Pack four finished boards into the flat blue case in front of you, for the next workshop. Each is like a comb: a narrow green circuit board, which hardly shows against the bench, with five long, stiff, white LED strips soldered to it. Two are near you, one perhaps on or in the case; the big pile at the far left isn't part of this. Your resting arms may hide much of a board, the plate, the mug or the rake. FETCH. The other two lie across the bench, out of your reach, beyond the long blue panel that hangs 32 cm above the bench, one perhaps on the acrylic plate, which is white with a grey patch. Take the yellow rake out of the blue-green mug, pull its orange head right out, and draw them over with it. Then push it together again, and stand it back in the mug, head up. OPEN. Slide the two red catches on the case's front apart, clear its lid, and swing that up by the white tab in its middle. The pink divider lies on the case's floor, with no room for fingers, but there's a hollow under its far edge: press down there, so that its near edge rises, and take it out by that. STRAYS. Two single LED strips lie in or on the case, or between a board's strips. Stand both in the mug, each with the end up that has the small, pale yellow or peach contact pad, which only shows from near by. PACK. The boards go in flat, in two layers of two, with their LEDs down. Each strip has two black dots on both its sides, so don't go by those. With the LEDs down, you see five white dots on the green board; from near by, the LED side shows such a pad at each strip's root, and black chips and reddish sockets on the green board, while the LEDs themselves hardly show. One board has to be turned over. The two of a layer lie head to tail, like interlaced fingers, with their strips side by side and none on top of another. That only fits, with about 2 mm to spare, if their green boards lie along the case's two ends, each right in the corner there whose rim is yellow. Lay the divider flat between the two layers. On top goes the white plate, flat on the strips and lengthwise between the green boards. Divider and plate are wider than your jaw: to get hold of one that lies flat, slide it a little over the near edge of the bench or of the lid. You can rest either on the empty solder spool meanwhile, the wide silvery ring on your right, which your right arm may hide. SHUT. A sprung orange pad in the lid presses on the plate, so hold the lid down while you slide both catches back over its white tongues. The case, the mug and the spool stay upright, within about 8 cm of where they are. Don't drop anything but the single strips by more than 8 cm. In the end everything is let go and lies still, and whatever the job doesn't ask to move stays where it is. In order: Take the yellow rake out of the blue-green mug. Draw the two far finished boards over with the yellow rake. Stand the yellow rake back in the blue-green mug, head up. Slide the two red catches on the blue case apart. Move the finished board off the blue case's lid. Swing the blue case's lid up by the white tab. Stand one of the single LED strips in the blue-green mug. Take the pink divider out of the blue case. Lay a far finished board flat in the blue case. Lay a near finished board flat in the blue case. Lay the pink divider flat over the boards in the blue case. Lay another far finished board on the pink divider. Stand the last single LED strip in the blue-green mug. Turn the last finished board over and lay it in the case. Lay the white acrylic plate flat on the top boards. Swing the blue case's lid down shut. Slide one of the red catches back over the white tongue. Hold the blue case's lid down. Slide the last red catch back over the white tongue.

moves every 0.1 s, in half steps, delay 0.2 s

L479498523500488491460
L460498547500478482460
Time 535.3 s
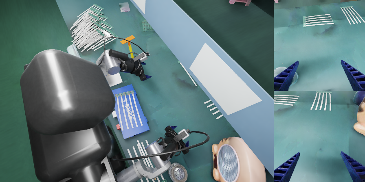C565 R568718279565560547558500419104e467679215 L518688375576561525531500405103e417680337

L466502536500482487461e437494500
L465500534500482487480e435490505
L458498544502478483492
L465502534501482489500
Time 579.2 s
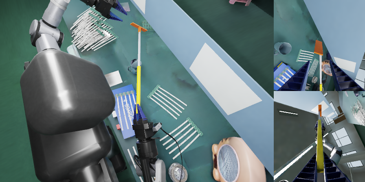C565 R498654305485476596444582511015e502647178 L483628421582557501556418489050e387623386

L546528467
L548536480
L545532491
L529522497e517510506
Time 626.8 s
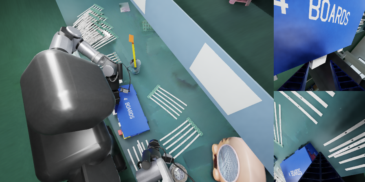C565 R519722264514591540469542415000e523616184 L462719315504574432559443442051e409637390

L531450505498480526500
L533454506499476524500
L532456507501476525500
L532458507502476523500
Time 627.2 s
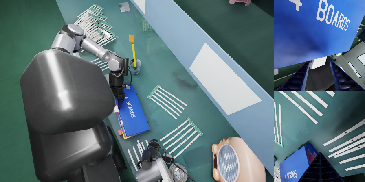C565 R519722264514591540469542415000e523616184 L466709317498573432578458453051e414635391

L532460507503474521500
L535462506504474522500
L537464507507476522500
L538464508510476521500
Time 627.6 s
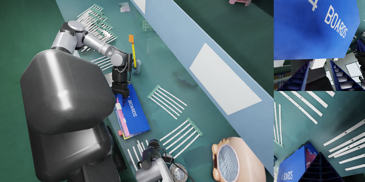C565 R519722264514591540469542415000e523616184 L472702319497575433592475469051e418631392

L539466507510476521500
L543468508508474520500
L548468511508474520500
L556468513510474521500
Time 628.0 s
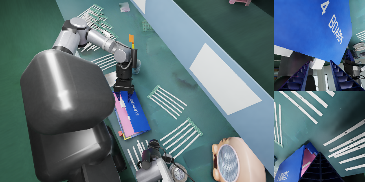C565 R519722264514591540469542415000e523616184 L479696322496579439599494486051e425627393

L563468514511474519500
L566474516509476513500
L570478517506476510500e547506488
L556486517504480509500e538508488
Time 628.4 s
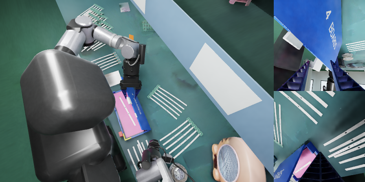C565 R519722264514591540469542415000e523616184 L490690326495583445599510507051e434625392

L559492521504482506500
L564496524504480506500
L562498523504480506500
L554502521502482505500
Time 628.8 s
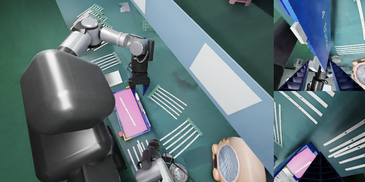C565 R519722264514591540469542415000e523616184 L503688330498584446596516522051e442626390

L545506518500486504500
L537508516500488504500
L528506512501492503500
L522504509501494503500
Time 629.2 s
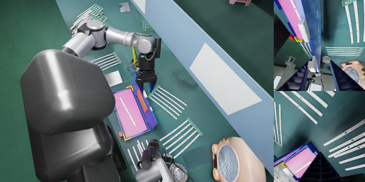C565 R519722264514591540469542415000e523616184 L513688333501585447592520533051e448627387

L519504507499494502500
L514504507499494502500
L512504506
L512502504499498502500
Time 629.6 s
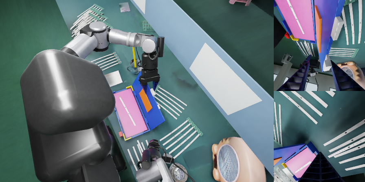C565 R519722264514591540469542415000e523616184 L518689335502584447590521537051e451627385

L512502504499496502500
L512502504
L510502503499496502500
L505500503
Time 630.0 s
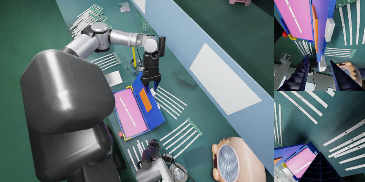C565 R519722264514591540469542415000e523616184 L520690336503584446589522539051e453628384

hold
hold
hold
L496460525500500500472
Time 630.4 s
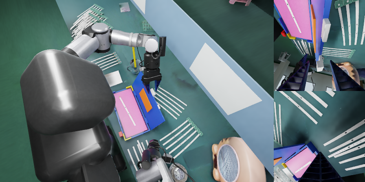C565 R519722264514591540469542415000e523616184 L521690336503584446588523541051e454627384

L490422551500500500472
L473452540503498495485
L448504510502498492500
L428528492501500494500
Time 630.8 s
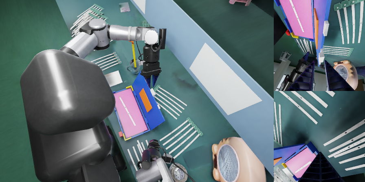C565 R519722264514591540469542415000e523616184 L519682342503584446588523541025e451624386

L454514494
L461524493502502496500
L456540493504500493500
L445550494503500495500
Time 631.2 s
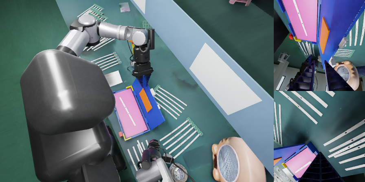C565 R519722264514591540469542415000e523616184 L509685343507584447589519542024e438623391

L461532493e457514505
L466536496502498496500e461516502
L462544496501498494500
L450554497501498494500
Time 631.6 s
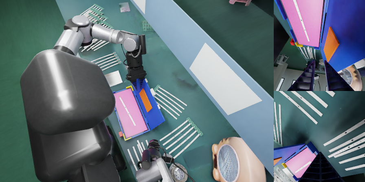C565 R519722264514591540469542415000e523616184 L500694342511585448589515543024e428625393

L467538499
L463538497501500498500
L459546497503500495500
L448556496503498495500
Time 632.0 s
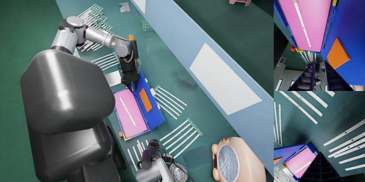C565 R519722264514591540469542415000e523616184 L493703342515585449589511545024e419627393

L464536495
L462536494501500498500
L459544497503500495500
L448552496502498496500
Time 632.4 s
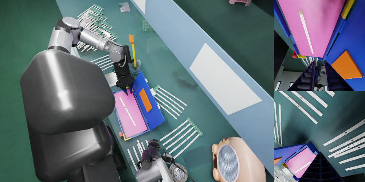C565 R519722264514591540469542415000e523616184 L485712342519585451588507546024e412627393

L464536495
L471530496502500496500
L476528499
L472526497501498498500
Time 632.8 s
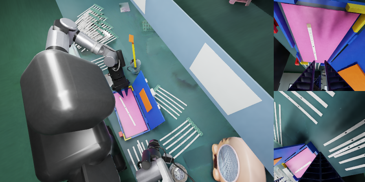C565 R519722264514591540469542415000e523616184 L477720341522585452588504547024e407628392

L480520499e479510492
L481516497e481510493
L490512497499500497500
L493510501
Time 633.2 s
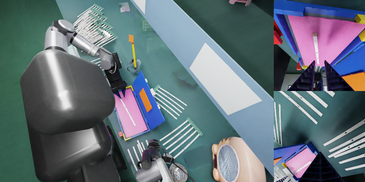C565 R519722264514591540469542415000e523616184 L472726341523585453588502548024e403629391

L493510501
L495508502501498498500
L493510501
L489510499
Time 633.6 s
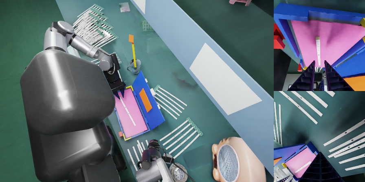C565 R519722264514591540469542415000e523616184 L471728341525585453588501548024e401630390

L494506499
hold
hold
hold
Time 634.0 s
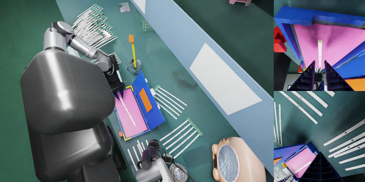C565 R519722264514591540469542415000e523616184 L470729341525585454587501549024e401630390

hold
L499514502
L501526503501502498500
L499526502
L499520502
L499516502
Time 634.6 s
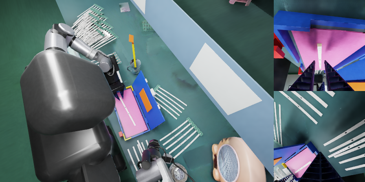C565 R519722264514591540469542415000e523616184 L470732341526585454588500548024e401633389

L500514500
L500512500
L500508500
L499508502
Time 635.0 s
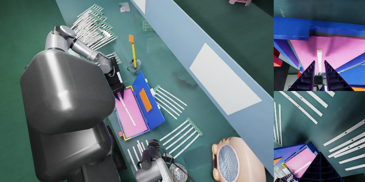C565 R519722264514591540469542415000e523616184 L470736341525585454588500548024e401635388

L500510500
L500512500
L500506500
hold
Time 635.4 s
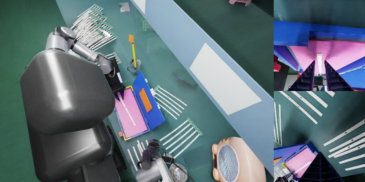C565 R519722264514591540469542415000e523616184 L470737341526585454588500548024e401637388

L499504502
L499504502
hold
L499504502
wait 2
L499504502
L499504502
L499504502
L499504502
L499504502
L499502502500500500476
L499502502500500500476
L498500504502498501488
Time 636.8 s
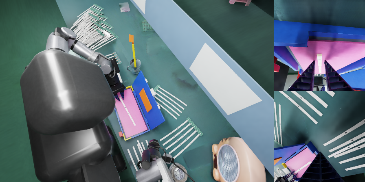C565 R519722264514591540469542415000e523616184 L470737341526585453588500548018e401637388

L498500504502498501493
L498478504501500498493
L497456501500500500493
L507426508507504499493
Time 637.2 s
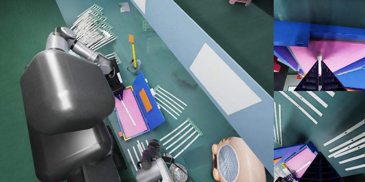C565 R519722264514591540469542415000e523616184 L469737341526585454587500548008e401635388

L512408517514510498493
L519410530523516498493
L519420539530520499493
L520426544532520498493
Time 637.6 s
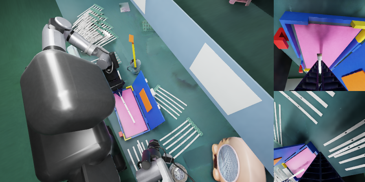C565 R519722264514591540469542415000e523616184 L470723345523589460589497545008e401624391

L519430546534518499493
L522430545533516501493
L522430545533518501493
L524430546536518500493
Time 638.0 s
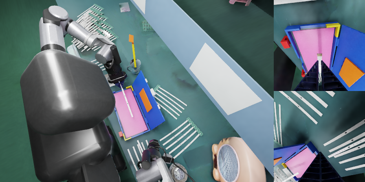C565 R519722264514591540469542415000e523616184 L473708355518596480594489531008e404613393

L524430546536516500493e522496505
L525432544534516499493
L524432546534516499493
L521432547533518501493
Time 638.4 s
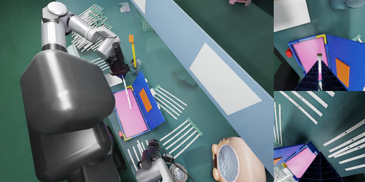C565 R519722264514591540469542415000e523616184 L477694365515599503597485516008e409609394

L522434545533518501493
L519434546536516500493
L518436545535516502493
L516438544535516502493
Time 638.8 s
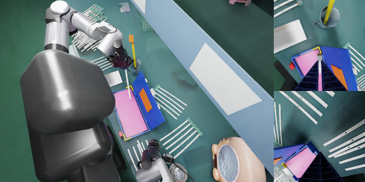C565 R519722264514591540469542415000e523616184 L481681376515595526599484501008e416608395

L518436545533516501493
L519436543533516501493
L522436545536516500493e522466496
L526438542536516500493e521464495
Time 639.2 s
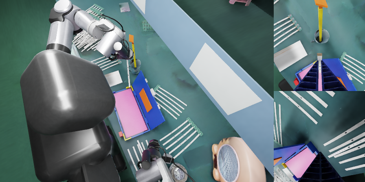C565 R519722264514591540469542415000e523616184 L484668386518586547598488486008e422606395

L529438544536516500493
L529456540531514500493
L525472535526510497493
L519480530521508499493
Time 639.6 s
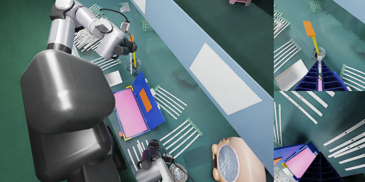C565 R519722264514591540469542415000e523616184 L490655395524572566596493472008e426602394

L510488516511506501493
L509496513509504500493e499482497
L511498519513504497493e502480496
L509498518512504499493
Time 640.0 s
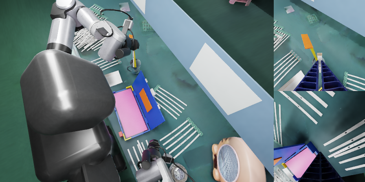C565 R519722264514591540469542415000e523616184 L494652400529563572594497466008e427600394

L507498513507502499493
L508498511507502499493
L506500510506502501493
L504502511504502500493e499486497
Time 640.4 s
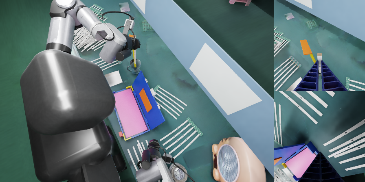C565 R519722264514591540469542415000e523616184 L496651404531557576593498463008e427598393

L505500512505502498493e499482497
L505498512507502499493
L502500505
hold
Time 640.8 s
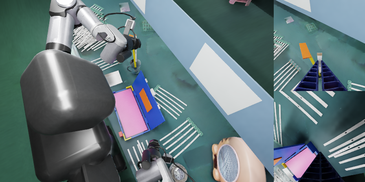C565 R519722264514591540469542415000e523616184 L497651406533553578592500462008e427597393

hold
hold
R494504524505512503500 L504526500498500504493
R487510547512524508500 L509552500495500504493
R481512555514526512500 L511566505493498505493
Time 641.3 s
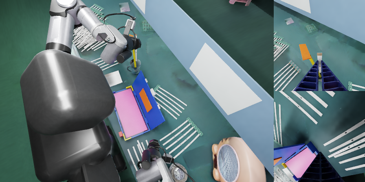C565 R519722265515590540467543416000e523617184 L497652406533553578592500461008e428598393

R486512554514526512500 L514564512492498507493
R485510555514526512500 L517564515491498509493
R485512555512526513500 L518562518490500511493
R486514554512524513500 L518556518491500509493
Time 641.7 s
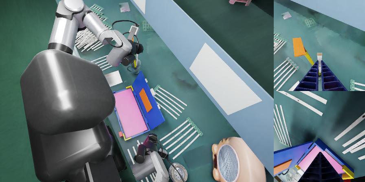C565 R516724277516587546448548429000e523628187 L501665407530558575592503461008e431602393

R490512546512520508500e478560511 L513546514492498507493
R494512535508518506500e477552506 L511538510492498507493e517504497
R495508518504510505500 L505520507e511496496
R497506514503508504500 L503504504
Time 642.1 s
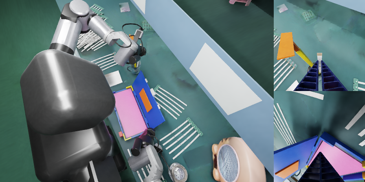C565 R514726288518584551434549443000e521639190 L504676410526565571592506461008e434606393

R498506517504510505500 L502500501
R497506519504508505500
R497506514503506504500
R498504513504506502500
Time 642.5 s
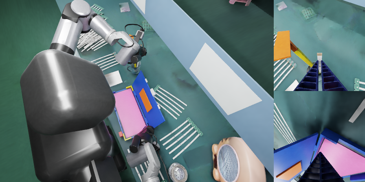C565 R513728292518583553429548449000e519644192 L505678411525566571592506461008e435606393

R498504508
R498506508501504503500
R499506511501506503500
R500504509501506503500
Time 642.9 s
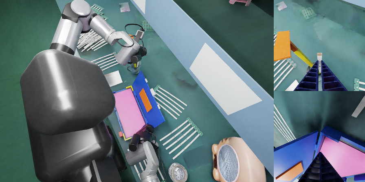C565 R512728294519582554426548452000e517647193 L505677411525566571592506461008e435605393

R498502504
hold
hold
hold
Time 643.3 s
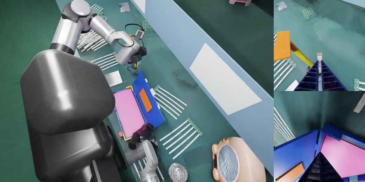C565 R512729296519582554424547455000e517649194 L505677411525566571592506461008e436605393

hold
L500500500500500500523
L500500500500500500523
L500500500500500500517
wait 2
